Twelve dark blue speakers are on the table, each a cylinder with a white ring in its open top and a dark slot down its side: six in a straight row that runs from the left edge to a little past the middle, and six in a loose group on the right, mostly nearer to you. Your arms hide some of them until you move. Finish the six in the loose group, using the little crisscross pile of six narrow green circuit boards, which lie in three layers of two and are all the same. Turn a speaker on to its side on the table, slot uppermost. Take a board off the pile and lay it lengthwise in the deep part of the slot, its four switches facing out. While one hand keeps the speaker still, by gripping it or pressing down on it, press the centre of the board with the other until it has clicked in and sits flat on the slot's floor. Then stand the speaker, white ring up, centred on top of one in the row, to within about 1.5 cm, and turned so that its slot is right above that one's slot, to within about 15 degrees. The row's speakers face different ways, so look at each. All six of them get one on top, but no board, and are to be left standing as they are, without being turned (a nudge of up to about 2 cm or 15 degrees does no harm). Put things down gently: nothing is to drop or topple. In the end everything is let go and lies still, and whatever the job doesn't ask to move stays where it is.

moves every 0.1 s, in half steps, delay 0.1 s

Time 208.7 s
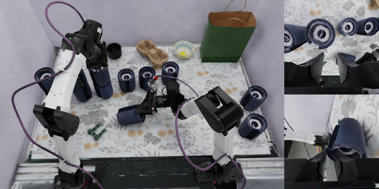C557 R484715363401516501516595526020 L450676397498584555599495510035

R460424504534500541490 L487504444499474497500
R468432502531500534490 L490510450504472498500
R476440502529500529490 L491514455506470497500
R480442502527500525490 L491522460504474498500
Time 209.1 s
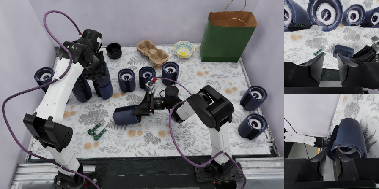C557 R481716363400508502508595529020 L448681383492587548598497521035

R481452505526500522490 L493524461506472497500
R482460503524500519490 L492528467509472496500
R482466503523500516490 L490534466506472497500
R482472503521500512490 L492538467506472497500
